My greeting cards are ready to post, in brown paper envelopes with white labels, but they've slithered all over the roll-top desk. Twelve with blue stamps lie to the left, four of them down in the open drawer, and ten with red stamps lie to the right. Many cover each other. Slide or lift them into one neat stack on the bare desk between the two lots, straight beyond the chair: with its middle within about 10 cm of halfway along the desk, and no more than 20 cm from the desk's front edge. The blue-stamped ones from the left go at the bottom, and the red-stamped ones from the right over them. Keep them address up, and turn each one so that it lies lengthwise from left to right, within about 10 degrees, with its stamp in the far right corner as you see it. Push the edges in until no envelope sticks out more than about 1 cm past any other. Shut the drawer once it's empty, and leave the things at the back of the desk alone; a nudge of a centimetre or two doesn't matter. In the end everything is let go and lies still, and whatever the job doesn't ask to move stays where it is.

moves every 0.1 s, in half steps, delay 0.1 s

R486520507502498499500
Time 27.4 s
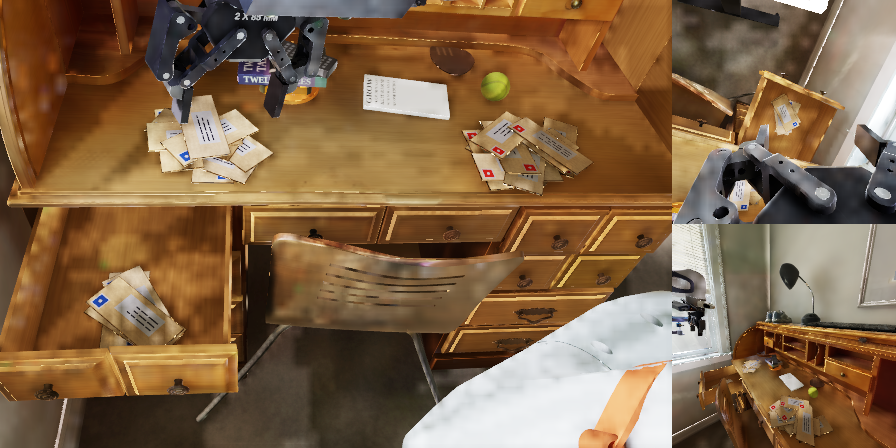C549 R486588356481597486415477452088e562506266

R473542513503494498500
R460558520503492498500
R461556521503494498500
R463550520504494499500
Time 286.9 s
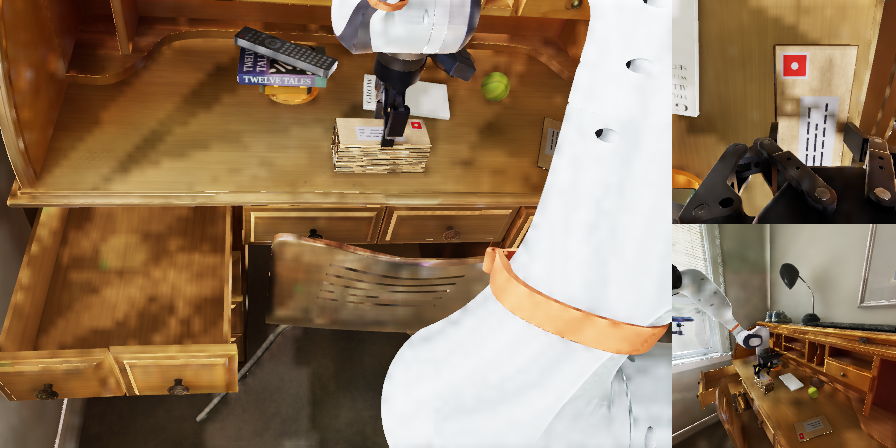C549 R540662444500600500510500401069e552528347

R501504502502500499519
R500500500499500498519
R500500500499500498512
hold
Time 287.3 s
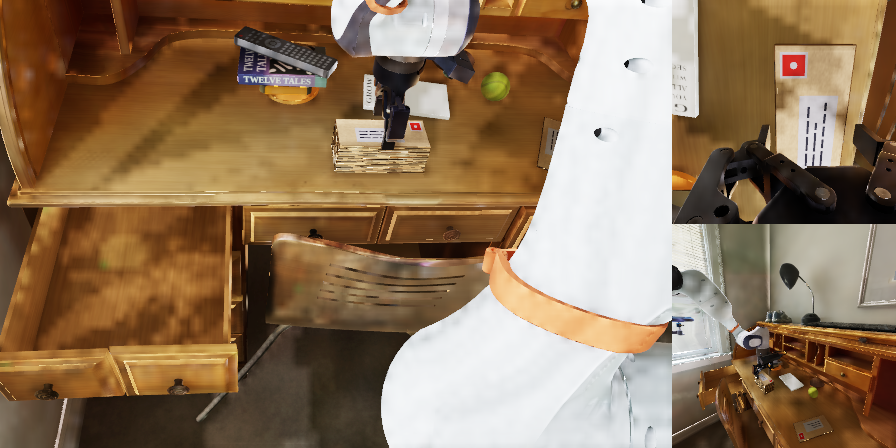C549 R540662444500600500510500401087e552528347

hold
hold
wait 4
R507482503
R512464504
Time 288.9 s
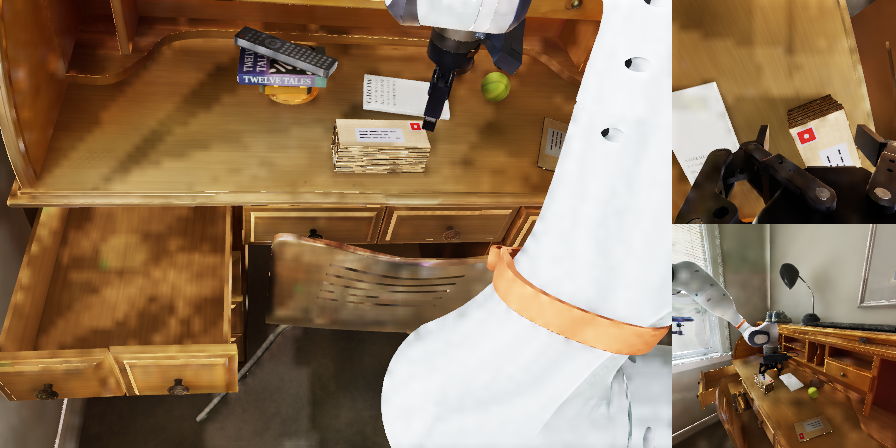C549 R562654449501600500468500405088e556527347

R558498514499538503500
R561498515499538503500
R559498516499536503500
R556498515500536500500
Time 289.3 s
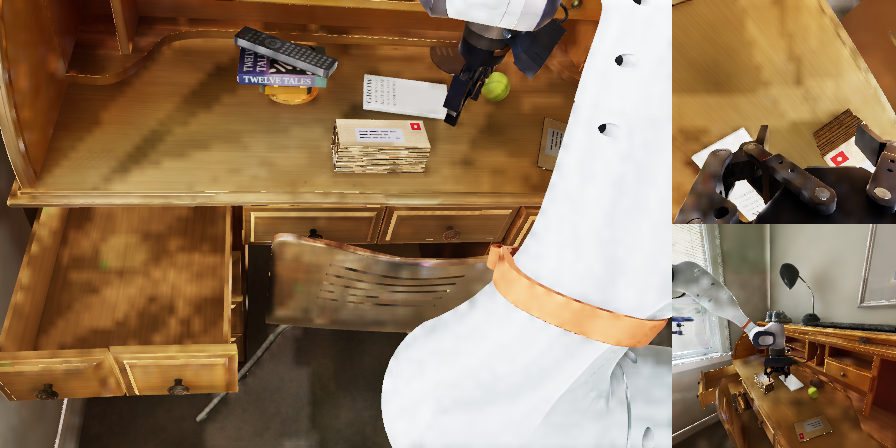C549 R577654453501600500439501421088e559531349

R554500516498538501500
R559498516498538501500
R559498516499538503500
R559498516501538502500
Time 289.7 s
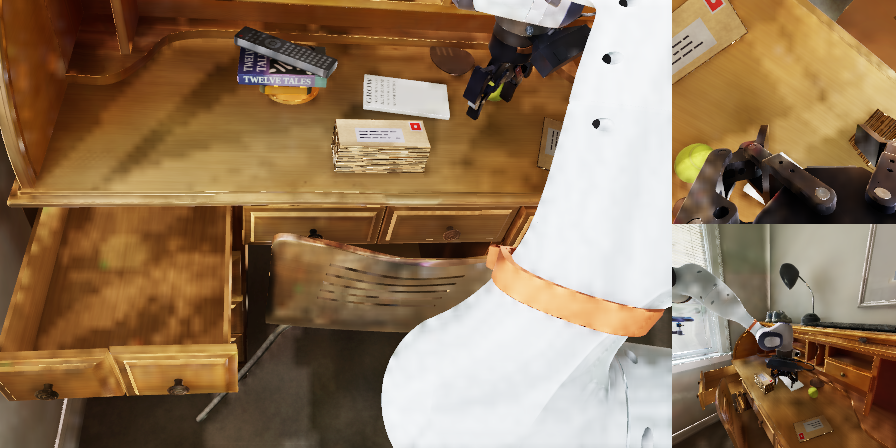C549 R588654455501600500421501439088e561534352

R558498514500536500500
R559498516498536501500
R557498517499538503500
R560498517499538503500
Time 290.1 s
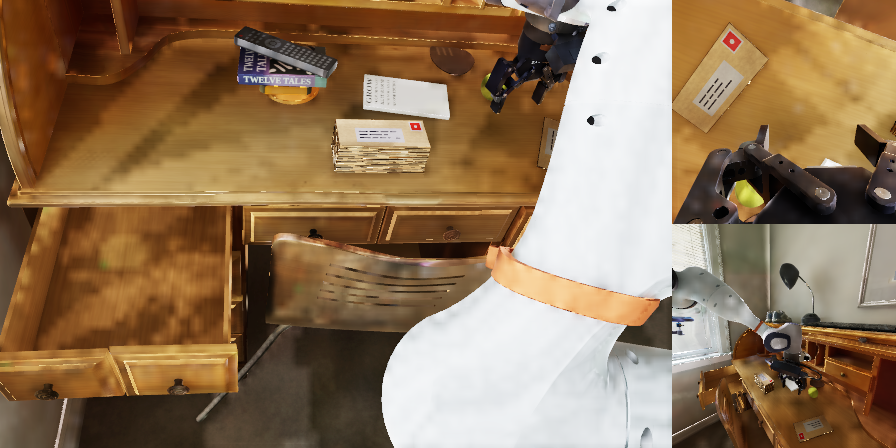C549 R603653459501600500405501467088e565540355

R559498516499538503500
R557498517499538503500
R558498519501538502500
R559498516501536502500
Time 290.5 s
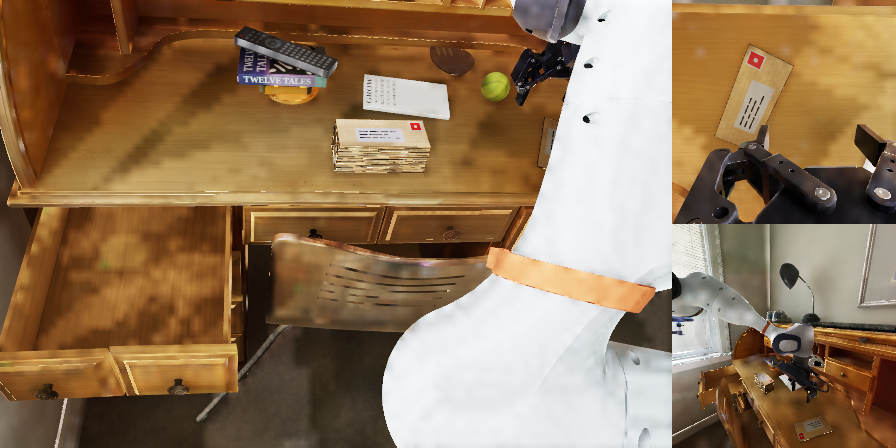C549 R615653462500600500400500493088e569545358

R531498510499520503500
R527498508498518501500
R528496510498522501500
R537498509501522502500
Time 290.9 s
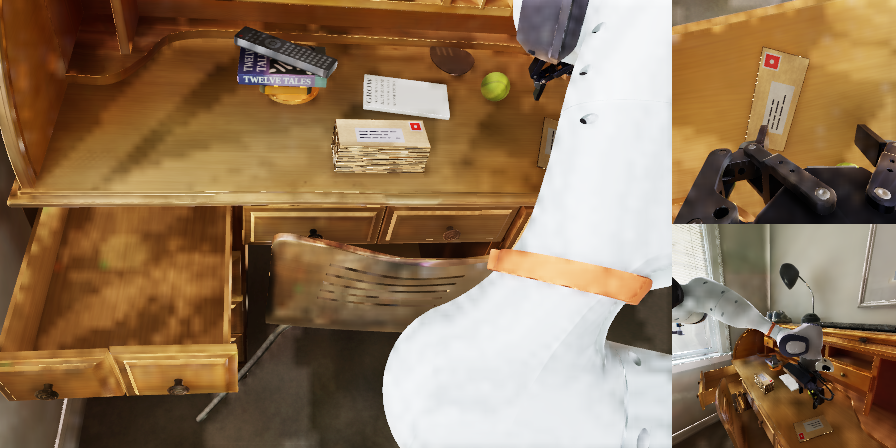C549 R623653464501600500401501511088e572551360

R523500506501514504500
R515498504501510502500
R512498507498510501500
R516500506500510500500
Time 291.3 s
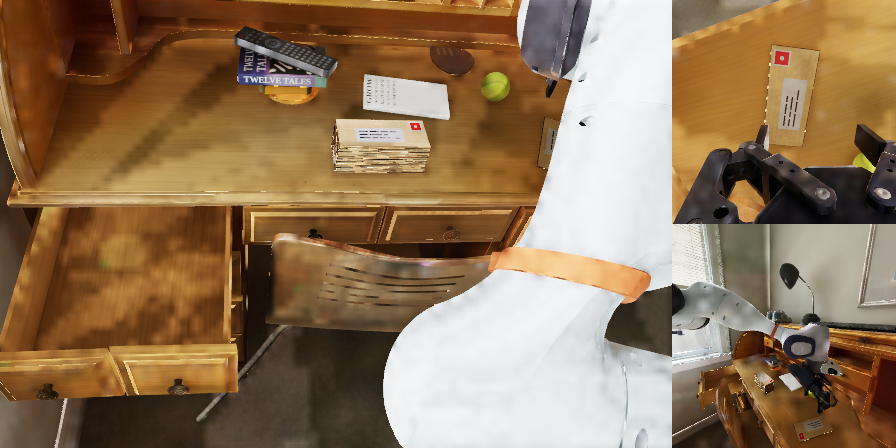C549 R628653465501600500403501523088e575556361

R517500503499510503500
R514498503501510502500
R512496504499508503500
R511500505501508502500
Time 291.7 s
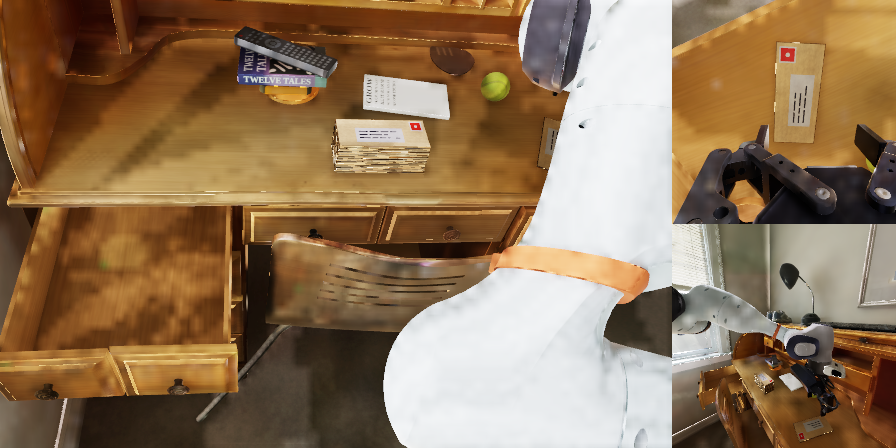C549 R632653466501600500404501529088e576559361

R509500503501506502500
R504500499
hold
hold
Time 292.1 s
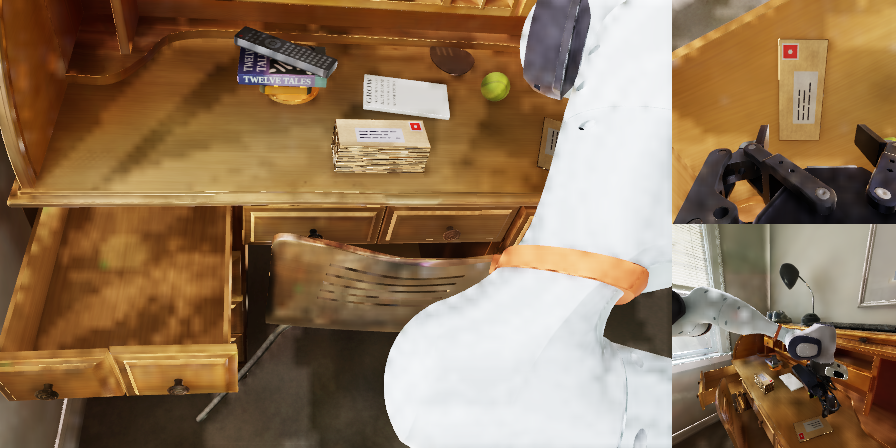C549 R633653466500600500405500532088e577561362

hold
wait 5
R498520497
R497544492
R497562492
